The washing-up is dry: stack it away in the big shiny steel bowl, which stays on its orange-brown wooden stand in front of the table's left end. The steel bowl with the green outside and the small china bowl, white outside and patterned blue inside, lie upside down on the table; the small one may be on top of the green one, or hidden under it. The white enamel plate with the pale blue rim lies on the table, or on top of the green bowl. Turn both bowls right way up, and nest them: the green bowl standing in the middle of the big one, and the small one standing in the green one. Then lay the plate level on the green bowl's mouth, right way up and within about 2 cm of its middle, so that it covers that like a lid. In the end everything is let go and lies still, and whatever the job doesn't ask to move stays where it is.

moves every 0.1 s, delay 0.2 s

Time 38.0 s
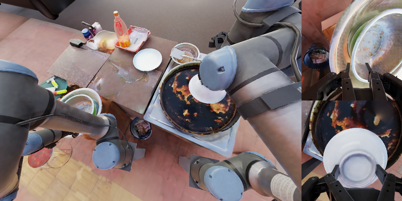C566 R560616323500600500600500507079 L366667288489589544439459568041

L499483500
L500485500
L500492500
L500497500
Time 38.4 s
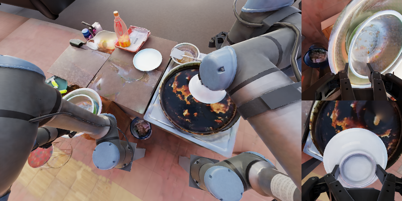C566 R560616323500600500600500507079 L366661288488589544439459568040

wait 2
R498500502500501501490
R492501508501502503490
R483502517503503506490
R473502526504504508490
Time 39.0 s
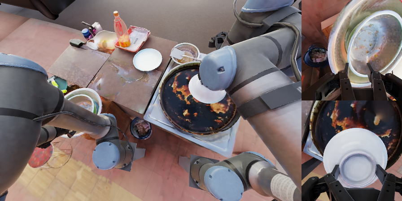C566 R559616323499600500600501506079 L366660288488589544439459568040

R464503533505505511490
R455503539505506514490
R448502544506507517490
R441500548505507518490
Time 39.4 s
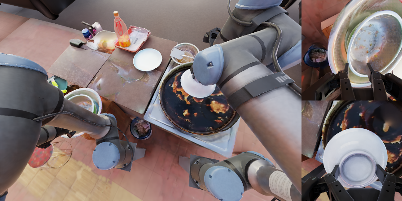C566 R547618334486599506599514500079 L366660288488589544439459568040

R436499550505506520490
R433497550505506522490
R431496549505505524490
R430493545504504525490
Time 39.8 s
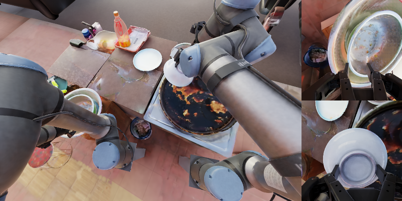C566 R525617352463592515592538494079 L366660288488589544439459568040

R430492541503502525490
R432491535502501525490
R435491529501499525490
R440491522501497525490
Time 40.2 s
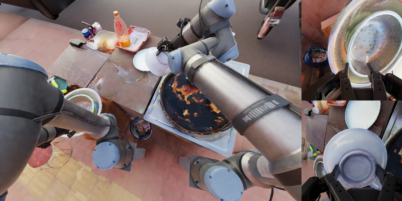C566 R499615368437575521575565493079 L366660288488589544439459568040

R445492514500495524490
R450493507499494523490
R456495500499493521490
R462498495499492519490
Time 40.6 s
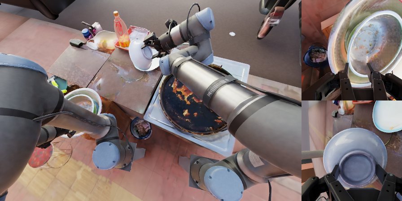C566 R478612374416552517552585496079 L366660288488589544439459568040

R468501489499491517490
R474503486498490515490
R480504484499491513490
R484505483499491511490
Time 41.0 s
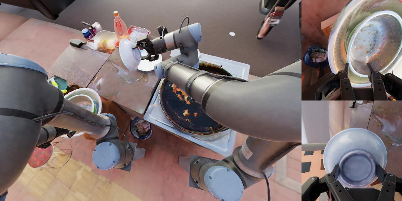C566 R466612371405531506531595499079 L366660288488589544439459568040

R488506483499492509490
R491506486499493506490
R495505489500495504490
R497503493500497503490
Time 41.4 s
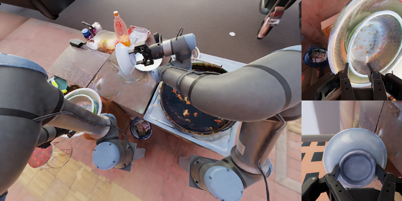C566 R461614365402520496520598500079 L366660288488589544439459568040

R499502497
hold
hold
hold
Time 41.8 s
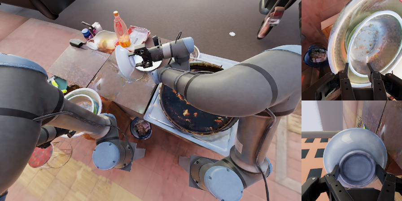C566 R461614363402517494517598501079 L366660288488589544439459568040

hold
L500498502500502499500
L500494507500505499500
L500487514501511498500
L501481522502516497500
L501474530503522495500
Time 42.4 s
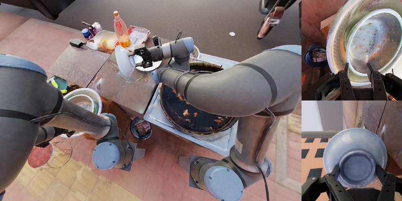C566 R461614363402517494517599501079 L366658290492589544442459571040

L504469539504526494500
L506464546504530494500
L511460552505533493500
L516457558505536493500
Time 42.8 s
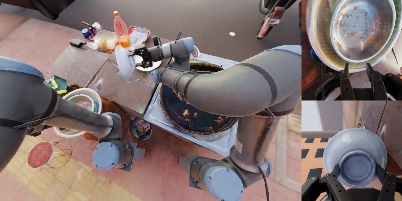C566 R461614363402517494517599501079 L367648303512587548464459584040

L523455563506538491500
L530453567506540491500
L537452569506540489500
L545453570506540489500
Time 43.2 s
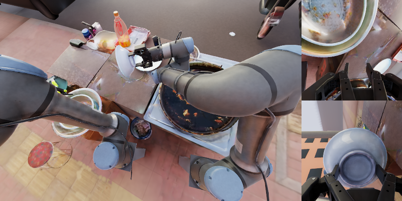C566 R461614363402517494517599501079 L374631325543581541501454589040

L553455569505539488500
L560456566505538488500
L565457561505536488500
L569461554504534488500
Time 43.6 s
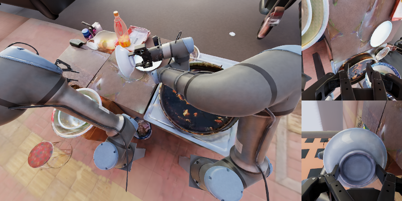C566 R461614363402517494517599501079 L392614350569570517536446576040

L571464547503531488500
L570468540502528488500
L566472532502525489500
L559477525501521491500
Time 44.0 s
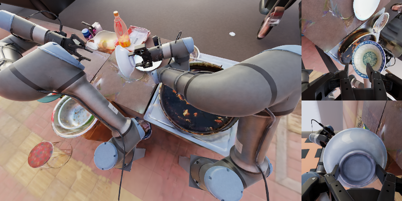C566 R461614363402517494517599501079 L417600368581558490554435554040

L549482518501517493500
L538487513500512494500
L523493507500507496500
L511497503500503498500
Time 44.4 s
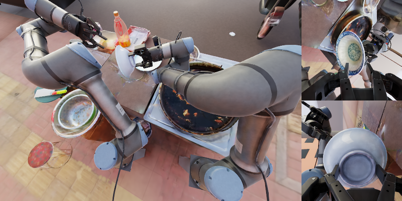C566 R461614363402517494517599501079 L436593376581551472558429540040

L503499500
hold
hold
hold
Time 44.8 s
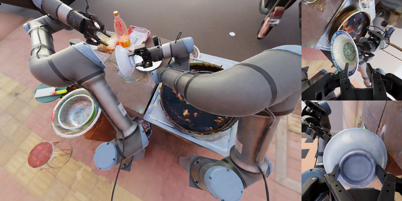C566 R461614363402517494517599501079 L439592377582549470558428538040

L509504498
L528514492
L545522485
L543520484
L523510490
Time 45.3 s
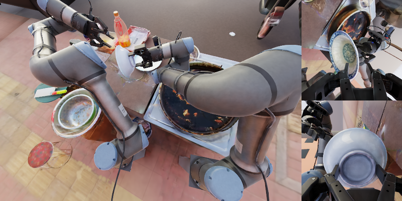C566 R461614363402517494517599501079 L447596374582549469558428538040

L506502497
hold
hold
hold
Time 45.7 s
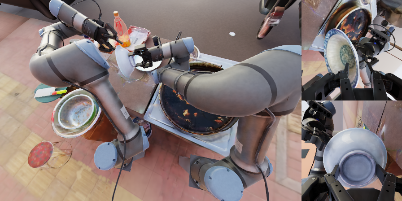C566 R461614363402517494517599501079 L453599372582549469558428538040

L500499500500500501460
L500499500500500501460
L500499499500500500461
L500500499500500500476
L500499500500500500492
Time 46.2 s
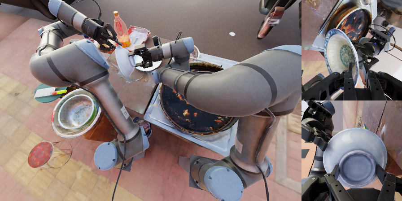C566 R461614363402517494517599501079 L452599372581550469558428538016

L501499500500500500494
L501499500500500500494
L501500500499500500494
hold
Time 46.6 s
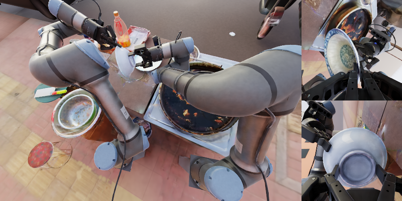C566 R461614363402517493517599501079 L452599372581549469558428538006

hold
hold
hold
hold
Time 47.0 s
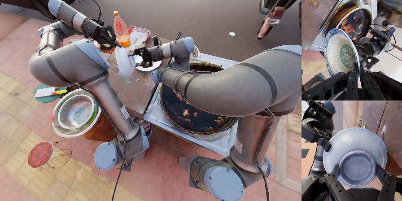C566 R461614363402517493517599501079 L452599372581550469558428539006

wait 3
R504497501500500499514
R509493501500500499509
R513490501500500500509
R514488501 L499501501500500500495
R510492500 L499501500
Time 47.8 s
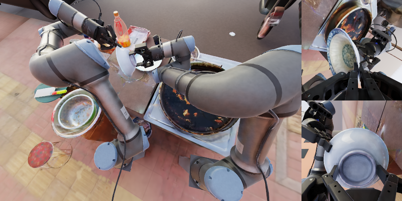C566 R463613364402518493518598501088 L453599372581549469558428539004

R505495500 L500501500
R502498500 L500500500
hold
hold
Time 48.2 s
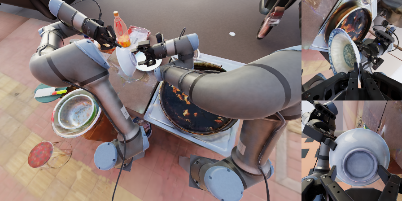C566 R465611364402517493517598501088 L453599372581549469558428539004

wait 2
R517498509500504499500
R561497531499514497500
R621497552497527495500
R597498539497521496500
R617499533496525495500
R635501524496528494500
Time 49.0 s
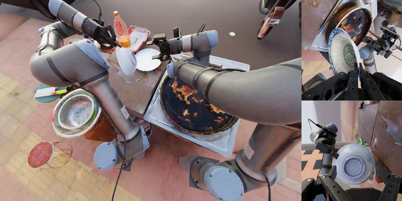C566 R491609375403521513521598495088 L453599372581549469558428539004

R620500520497524495500
R596501506497519496500
R565502501497513498500
R555502499498512498500
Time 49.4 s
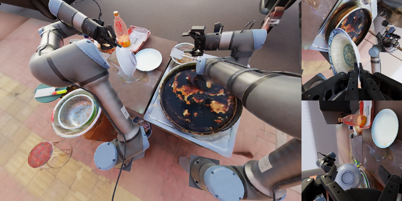C566 R533609384412528539524596485088 L453599372581549469558428539004

R513502499
hold
hold
hold
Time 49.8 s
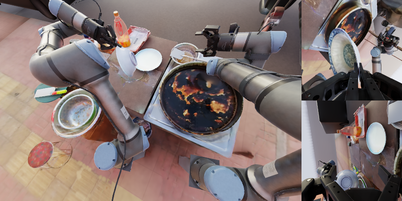C566 R548609384418530548523595480088 L453599372581549469558428539004

L498502498501500501496
L492507493503501503496
L483515485507503506496
L474521476510504510496
L465528470513505514496
L456533467514505518496
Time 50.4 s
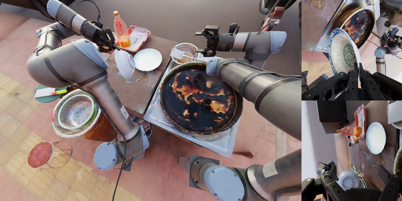C566 R548610384418530548524595480088 L447604368577556471564430532004

L448538465515506522496
L441542463515506525496
L435543463515506527496
L429541463513504529496
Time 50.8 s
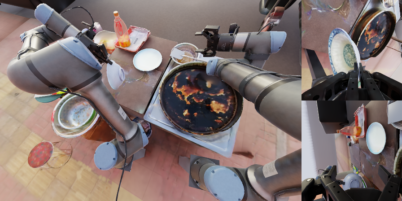C566 R548610384418530548524595480088 L429618355558579478582444515004

L425538464512503531496
L422533463510501533496
L422526463508500533496
L424519462506498533496
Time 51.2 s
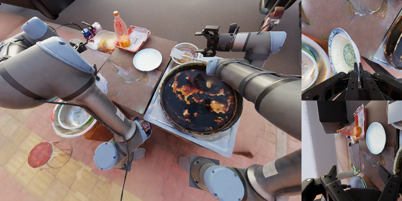C566 R548610384418530548524595480088 L403633342522597490597478505004

L429512462504497531496
L435506462503496530496
L443501464501495526496
L452497466500495523496
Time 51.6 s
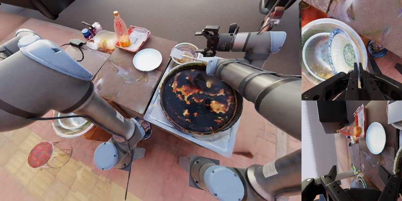C566 R548610384418530548524595480088 L376639328483598496598517508004

L462496471500495518496
L473495477500496514496
L484496486500497509496
L493497493500499504496
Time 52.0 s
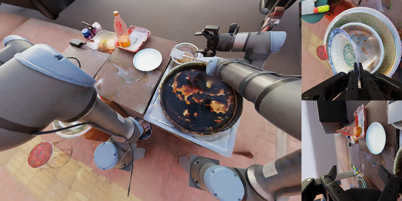C566 R548610384418530548524595480088 L361638318460591494590541514004

L498498498
hold
hold
hold
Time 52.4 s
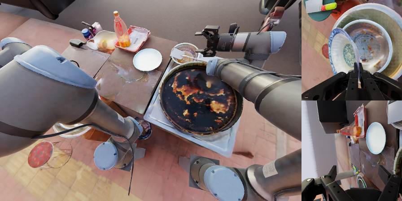C566 R548610384418530548524595480088 L359638316457590494589543514004

L498509501
L495534503
L493567505
L495590503
L500594499
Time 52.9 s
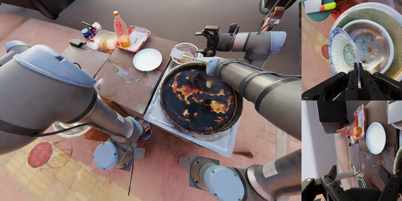C566 R548610384418530548524595480088 L358648317456590494589544514004

L505582495
L505556495
L503526497
L501507499
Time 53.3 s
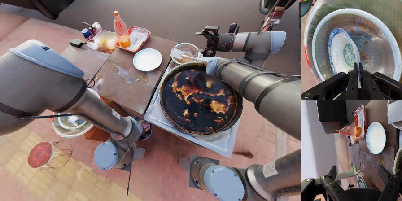C566 R548610384418530548524595480088 L358676316457590494589544514004

hold
hold
hold
L503495500500500500516
L506490500500500500516
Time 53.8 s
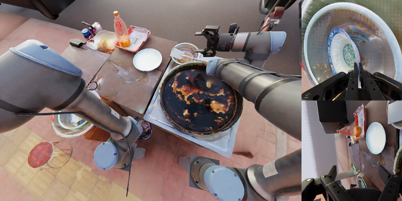C566 R548610384418530548524595480088 L359680316456590494589544514004

L508485501500500500516
L507484501500500501505
L504489501
L504489501
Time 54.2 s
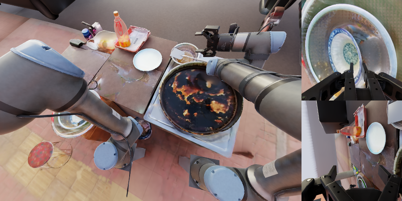C566 R548610384418530548524595480088 L361676316457590494589544514020

L505488501
L507484502
L506484502
L504489502
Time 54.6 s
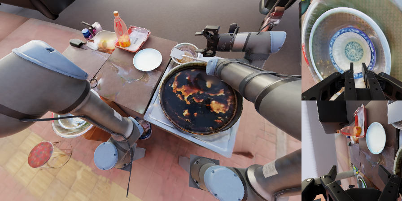C566 R548610384418530548524595480088 L363672316456590494589544514020

L501494501
L500498501
hold
hold
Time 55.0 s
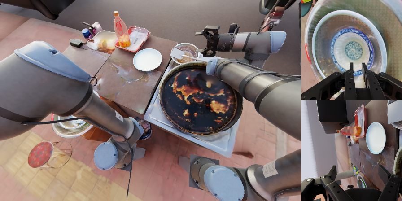C566 R548610384418530548524595480088 L364669317456590494588544514020

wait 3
L500494500500500500510
L500488500500500500510
L500483500500500500510
L500483500
L500484500
L500484500
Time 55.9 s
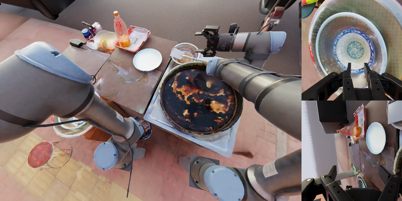C566 R548610384418530548524595480088 L364664317456590494589544514030

L500486500
L500491500
L500497500
hold
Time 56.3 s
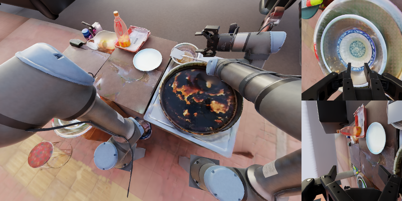C566 R548610384418530548524595480088 L364659317456590494589544514030

hold
L502502506500502500500
L509506521501510500500
L520512544503521501500
L535518567505532501500
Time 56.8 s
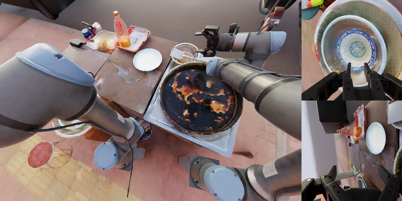C566 R548610384418530548524595480088 L365659318456590495589544513030

L552521583506540502500
L569522593506547504500
L587520596507553506500
L605519593508556507500
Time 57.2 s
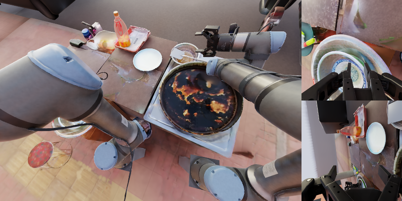C566 R548610384418530548524595480088 L382665347457587524584548473030

L619515583509557508500
L627512570510555510500
L627508554511551510500
L621506538512546510500
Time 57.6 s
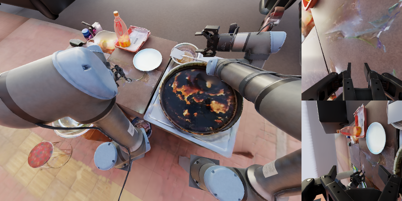C566 R548610384418530548524595480088 L423670379478579558542561433030

L606504524511538508500
L583503513508529507500
L552503505505518504500
L522502502502508502500
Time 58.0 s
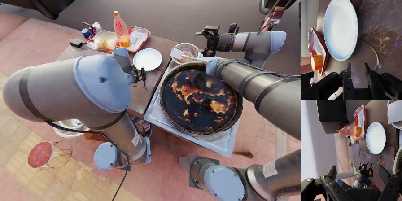C566 R548610384418530548524595480088 L463672390504568573499573432030

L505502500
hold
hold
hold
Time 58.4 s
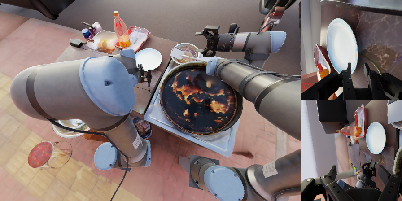C566 R548610384418530548524595480088 L468672391508567574493574434030

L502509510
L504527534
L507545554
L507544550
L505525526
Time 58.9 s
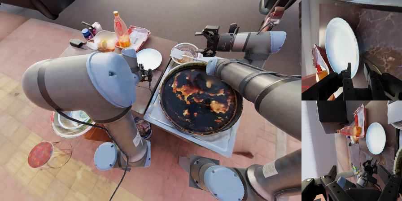C566 R548610384418530548524595480088 L469677398508567574493574433030

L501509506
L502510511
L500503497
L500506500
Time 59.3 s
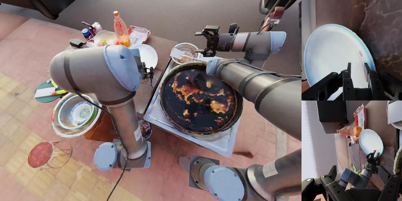C566 R548610384418530548524595480088 L471684408508566574493575434030

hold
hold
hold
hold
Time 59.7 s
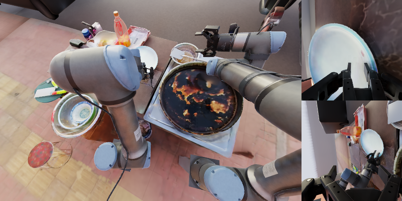C566 R548610384418530548524595480088 L471685408508567574493575434030

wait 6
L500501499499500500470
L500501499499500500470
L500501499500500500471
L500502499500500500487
